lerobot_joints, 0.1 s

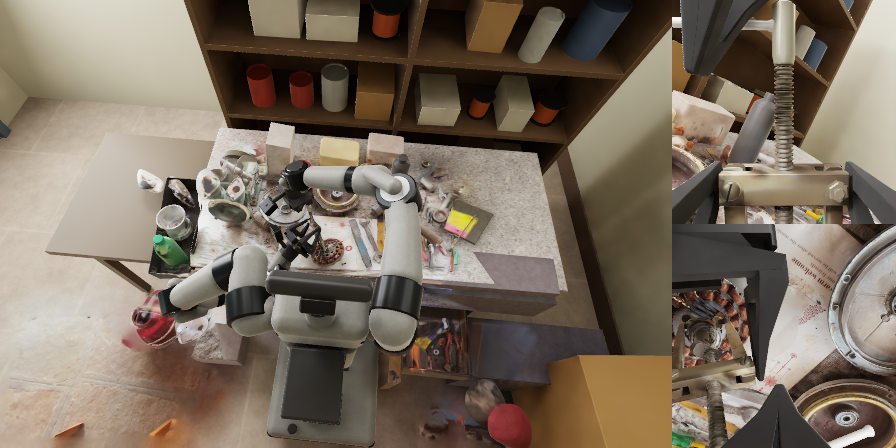R joints -94 1 -89 -84 19 31 -70, 382 113 191, -7 -9 -99, 79 61 -11, 0. L joints 2 62 -58 -114 55 -57 -20, 349 67 147, 69 -62 36, -72 -54 44, 64. Camera -199 -32 1178, 48 2 -88, 7 -100 2
{"right_j1.pos": -94.5, "right_j2.pos": 0.8, "right_j3.pos": -88.7, "right_j4.pos": -83.8, "right_j5.pos": 19.5, "right_j6.pos": 31.4, "right_j7.pos": -69.8, "right_grip.pos": 0, "left_j1.pos": 2.4, "left_j2.pos": 61.6, "left_j3.pos": -57.6, "left_j4.pos": -114.2, "left_j5.pos": 55.3, "left_j6.pos": -56.9, "left_j7.pos": -20.4, "left_grip.pos": 71}

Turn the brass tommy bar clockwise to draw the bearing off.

{"right_j1.pos": -93.6, "right_j2.pos": -0.1, "right_j3.pos": -88.2, "right_j4.pos": -81.7, "right_j5.pos": 18.6, "right_j6.pos": 29.8, "right_j7.pos": -70.3, "right_grip.pos": 0, "left_j1.pos": 2.5, "left_j2.pos": 61.8, "left_j3.pos": -58.0, "left_j4.pos": -114.3, "left_j5.pos": 54.5, "left_j6.pos": -56.7, "left_j7.pos": -20.1, "left_grip.pos": 25}
